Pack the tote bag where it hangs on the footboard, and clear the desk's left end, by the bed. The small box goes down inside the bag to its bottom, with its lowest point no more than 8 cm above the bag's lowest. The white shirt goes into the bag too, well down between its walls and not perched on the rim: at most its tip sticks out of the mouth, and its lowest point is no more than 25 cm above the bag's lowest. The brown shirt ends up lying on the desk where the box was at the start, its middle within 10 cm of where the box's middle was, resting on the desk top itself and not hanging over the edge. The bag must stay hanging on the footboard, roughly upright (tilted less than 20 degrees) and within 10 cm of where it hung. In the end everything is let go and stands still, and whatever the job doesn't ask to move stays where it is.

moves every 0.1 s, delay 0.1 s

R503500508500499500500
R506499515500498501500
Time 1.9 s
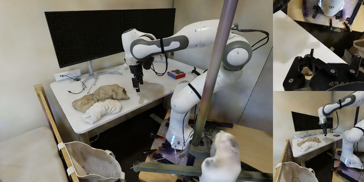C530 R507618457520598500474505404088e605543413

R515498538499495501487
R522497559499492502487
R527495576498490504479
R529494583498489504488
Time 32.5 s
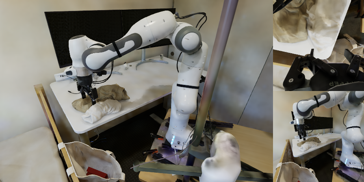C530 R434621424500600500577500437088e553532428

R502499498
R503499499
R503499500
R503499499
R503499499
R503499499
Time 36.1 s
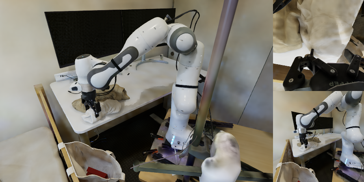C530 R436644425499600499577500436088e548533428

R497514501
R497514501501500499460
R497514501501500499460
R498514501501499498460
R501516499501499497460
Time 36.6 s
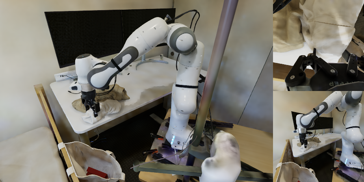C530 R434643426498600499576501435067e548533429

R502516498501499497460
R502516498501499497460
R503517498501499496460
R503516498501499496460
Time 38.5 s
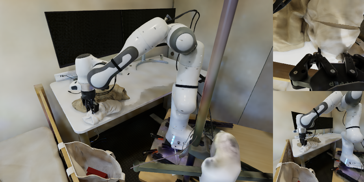C530 R434643426497600499576502435052e548533429

R503516498501499496537
R502514499501499497529
R500510501501499498521
R499508502501500498512
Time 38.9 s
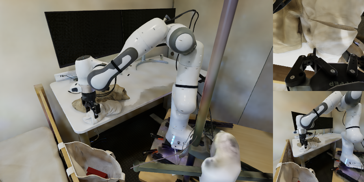C530 R435646425499600499577500436085e547533429

R498505502
R497503502
R497503502
R497503502
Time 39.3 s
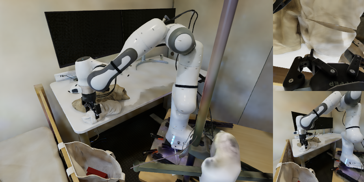C530 R436647425500600499577499436089e546533429

R497503502
R497503502
R497503502
R497503502
R497503502
R497503502
R497503502
R497503502
R497503502
R497503502
R497503502
R497503502
R497496505
R498490508
R498494508
R498497509
R498500509
R498503508
R498506508
R498509508
R498510508
R498509508
R498509508
R498509508
R498509508
R498509508501499500460
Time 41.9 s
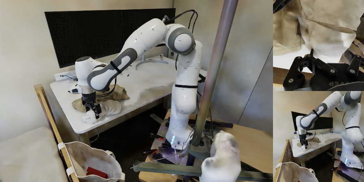C530 R436647426500600499577499436089e546534429

R498509508501499500460
R498509507501500500460
R502512504500499498460
R505515501500499497460
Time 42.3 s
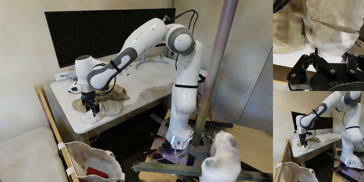C530 R433645428497600500576502435058e546534429

R508517498500499497460
R509518497499499496460
R509519496499499496460
R509518496499499496460
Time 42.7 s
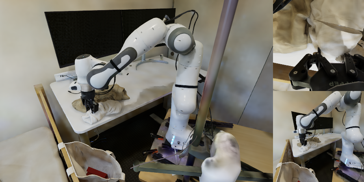C530 R433644428497600501576503435053e546534429

R509518496499499496460
R509518496499499496490
R509518496499499496490
R509518496499499496490
R509518496499499496490
R509518496499499496490
R509518496499499496490
R509518496499499496490
R509518496499499496490
R509518496499499496490
R509518496499499496490
R509518496499499496490
R509518496499499496490
R510514497499499496490
R510510498499499496490
R511496500499499496490
R512483503499499496490
R513469505499499496490
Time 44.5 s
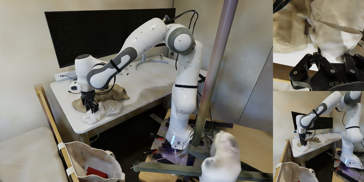C530 R434644428498600501576502435053e547533429

R511456507
R506445509499499500460
R504438510499499501460
R503438509499499502460
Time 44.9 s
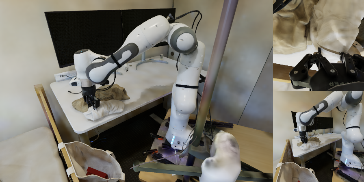C530 R436635431502600501576499435051e550533429

R503440508
R502447506
R502454505
R501464504
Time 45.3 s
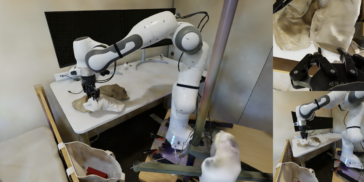C530 R437622433501600502576500435050e555532429

R500471503
R499478502
R499482501
R499484500
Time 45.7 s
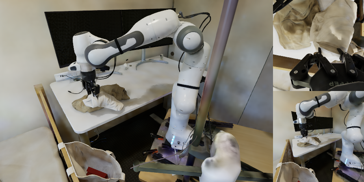C530 R438619434501600502576500435050e556532428

R499484500
R499484500
R499484500
R499486500
R500490500
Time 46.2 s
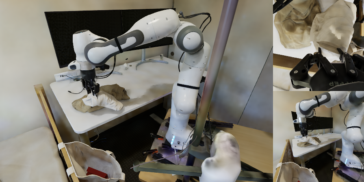C530 R437616434501600501576500435049e556532429

R500495499
hold
hold
R500502500
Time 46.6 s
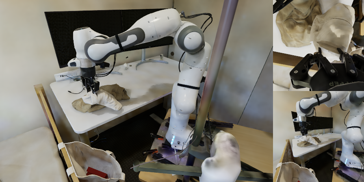C530 R437614434500600500577500436049e557532429

R500502500
R500502500
R500502500
R500502500
R500502500
R500502500
R500502500
R500502500
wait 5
R500496499
R500491499
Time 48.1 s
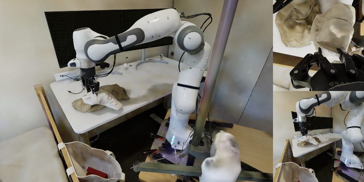C530 R437615434500600500577500436049e557532429

R500476497
R500462496500500500460
R500452495500500500461
R500448494500500500470
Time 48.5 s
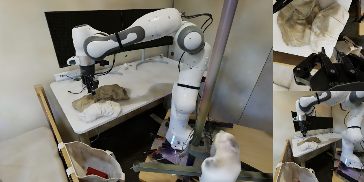C530 R437608433500600500577500436022e557532428

R500500500500500500477
R500500500500500500485
R500509500500500499494
R498503501
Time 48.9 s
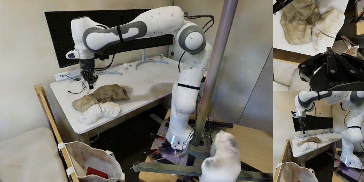C530 R438604433501600500577499436000e558531428

R497500501
R497500501
R497500501
R494503498502500499514
R492506495504501498511
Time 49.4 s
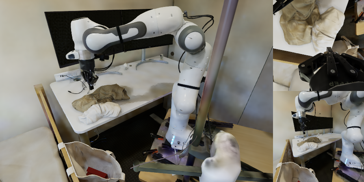C530 R438604433501600500577499436002e557532428

R484514488509502493540
R476521482515503488531
R470527477518504484540
R464531474520505482540
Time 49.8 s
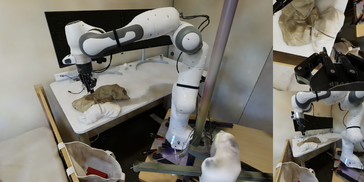C530 R436609429509599509577499436031e549533428

R462533477519505483540
R462534480518506484540
R464534484517506486540
R466534486516505488531
